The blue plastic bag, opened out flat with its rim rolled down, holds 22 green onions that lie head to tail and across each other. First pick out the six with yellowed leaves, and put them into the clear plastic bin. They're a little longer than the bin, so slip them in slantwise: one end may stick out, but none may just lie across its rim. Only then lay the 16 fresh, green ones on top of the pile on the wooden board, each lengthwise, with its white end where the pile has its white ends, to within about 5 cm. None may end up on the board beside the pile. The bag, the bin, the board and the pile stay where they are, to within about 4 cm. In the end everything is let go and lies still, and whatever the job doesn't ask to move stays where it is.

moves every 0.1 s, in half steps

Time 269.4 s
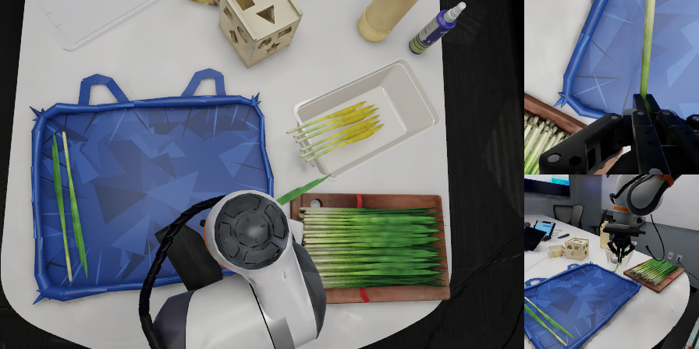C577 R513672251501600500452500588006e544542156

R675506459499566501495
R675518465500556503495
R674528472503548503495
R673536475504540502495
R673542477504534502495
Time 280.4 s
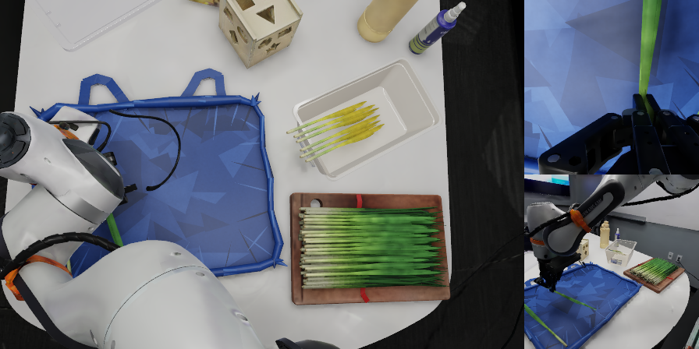C577 R441699282500600506408502462006e515579201

R701464405497450503494
R697460400498450504494
R691458400498450504494
R689458403500450506494
R687458407503450506494
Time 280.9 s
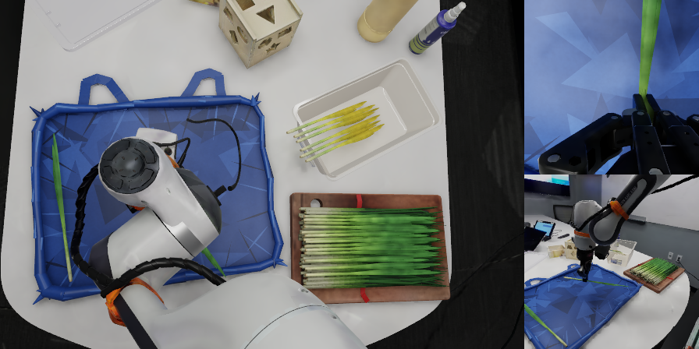C577 R477696271499600503422501438006e534561193

R685458411503448506494
R683460414504448504494
R681460418506450503494
R679464422506450503495
R679466425508450503495
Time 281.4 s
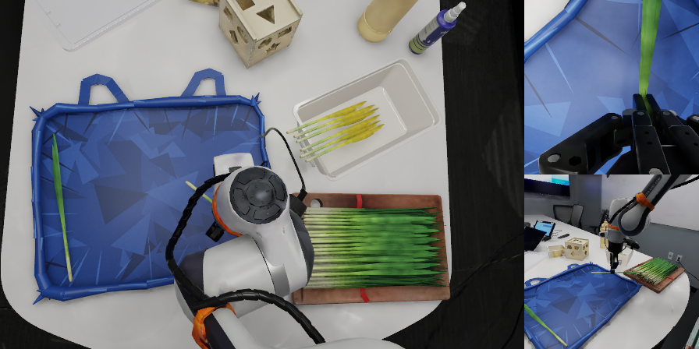C577 R512692260495600499443497418006e546549178

R678470429508448503495
R678474432510448502495
R678480435510448499495
R679482437510450499495
R679486439510450499495
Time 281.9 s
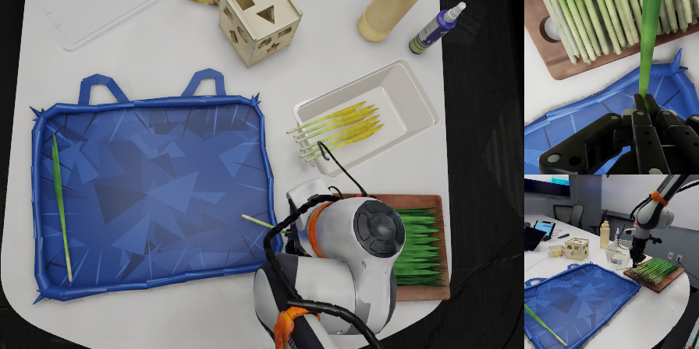C577 R546690249493600499469497405006e550544166

R679486439507450499495
R667486445507452499495
R653488447504454499495
R620500456503462500495
R592514463503468500495
